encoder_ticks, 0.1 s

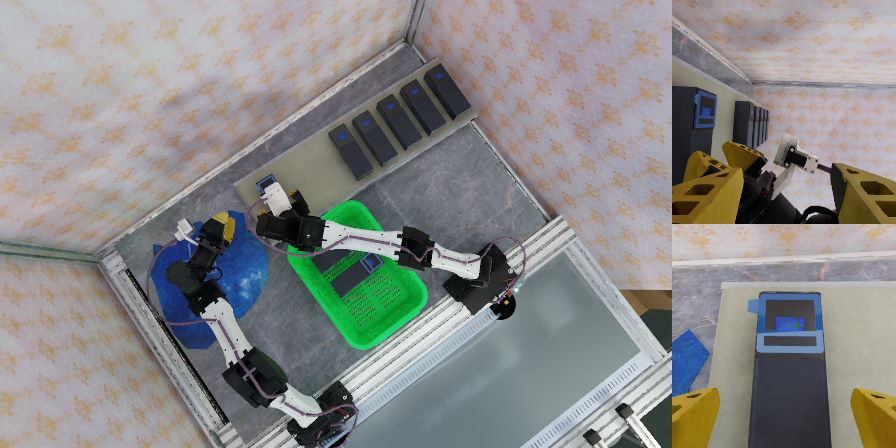R joints 40 141 133 -49 31 38, 515 5 116, 67 -10 -73, -15 -99 0, 77. L joints 2 128 93 29 67 -86, 551 132 219, 36 -93 -5, 4 -4 100, 52. Camera 241 35 1424, 10 -9 -99, -66 -75 0
2498,3656,3558,1496,2395,2479,77,2066,3503,3112,2380,2813,1064,52

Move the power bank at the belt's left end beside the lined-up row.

2495,3668,3532,1525,2402,2483,78,2066,3503,3112,2380,2813,1064,52
